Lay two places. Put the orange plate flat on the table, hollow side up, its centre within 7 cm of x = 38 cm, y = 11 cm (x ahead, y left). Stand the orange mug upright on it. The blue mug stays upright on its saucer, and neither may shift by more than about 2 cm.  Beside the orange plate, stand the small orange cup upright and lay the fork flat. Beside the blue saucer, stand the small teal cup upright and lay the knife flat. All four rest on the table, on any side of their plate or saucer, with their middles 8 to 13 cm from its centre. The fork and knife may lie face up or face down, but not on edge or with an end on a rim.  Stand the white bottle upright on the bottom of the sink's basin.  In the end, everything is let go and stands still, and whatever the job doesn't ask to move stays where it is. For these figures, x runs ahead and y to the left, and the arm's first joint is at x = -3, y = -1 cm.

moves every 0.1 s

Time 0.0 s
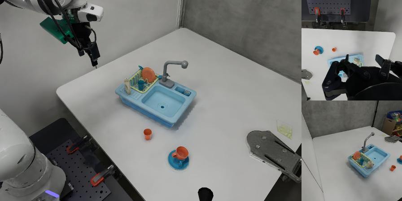C548 R439619407500600500428500569088e394519301

R507506507500492500500
R513513514500485500500
R521520522500478500471
R526525527500475500471
R529529531499474500474
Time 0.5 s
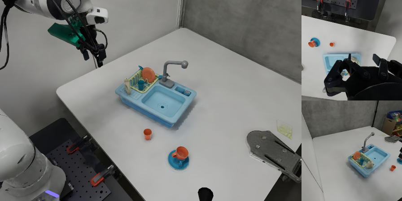C548 R444625411500600500415500553069e399518307

R531531533499474501484
R531532534499474501495
R531533534500474501500
R524525527500480500500
R523526527500481500500
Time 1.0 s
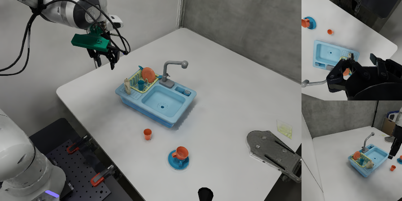C548 R452636421499600500404499526059e411518322

R524527528500480499500
R522523525500483499500
R523527526500482500500
R525531528500481500500
R524529527500482500500
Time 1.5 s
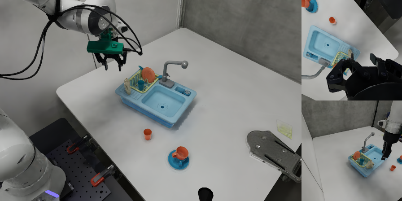C548 R458646428499600500400499505059e419521333

R525532528500482499500
R525532528500482499500
R524531527501483499500
R519523521501488500500
R518519519501489500500
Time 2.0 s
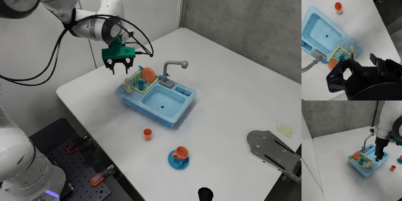C548 R463657436499600500401499486059e428527343

R517515517500490500500
R516513516500490499500
R515512514501492499500
R513511512501493499500
R513509510501494499500
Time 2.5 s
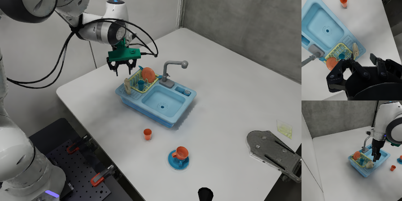C548 R466662440499600499403499478059e432530348

R512508510501494499500
R512507509501494499500
R512507509501494499500
R511506508500495499500
R510504507500496499500
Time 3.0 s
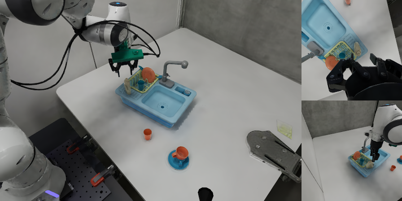C548 R467665442499600499404499472059e434532350

R509502505
R508501504
R507500503
R507499502
R506499501
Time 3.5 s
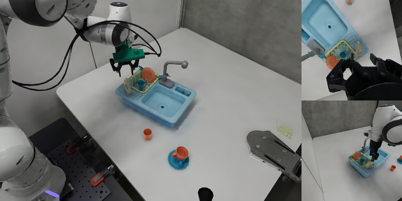C548 R469665443500600500404500470059e434533351

R504500501
hold
hold
hold
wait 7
R498505498500495500500
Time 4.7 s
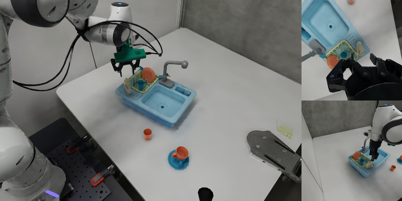C548 R470665443500600500405500469059e435534352

R497511496500489500500
R497522495500489500500
R497529496501491501500
R499532498502494501500
R500525499502497500500
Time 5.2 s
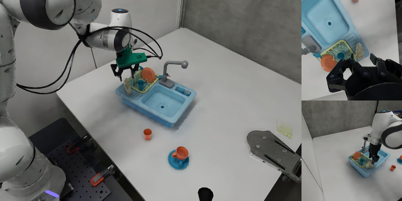C548 R469673442499600498409499459059e437536354

R501521500
R501517500
R501514501
R502513501
R503512501
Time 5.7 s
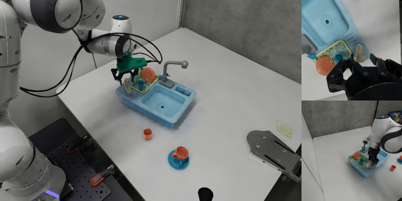C548 R468678442499600498409498458059e439539356

R503512501
R503512501
R503512501
R503509501
R503506502
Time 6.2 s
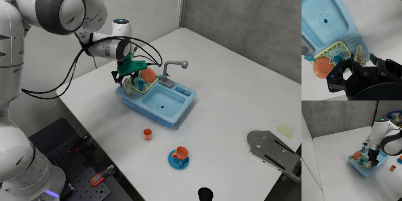C548 R468682441499600498410498457059e440540358

R503503502
R503502502
R503501502
R503501502
R502502501
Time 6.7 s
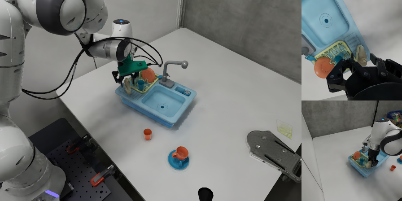C548 R469682442499600499409499458059e440541358

hold
hold
hold
hold
hold
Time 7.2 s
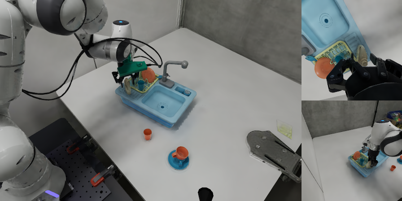C548 R469683442500600500409500459059e440541358

hold
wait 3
R500498500500499500460
R500498500500499500460
R500498500500500500460
R500498500500500500460
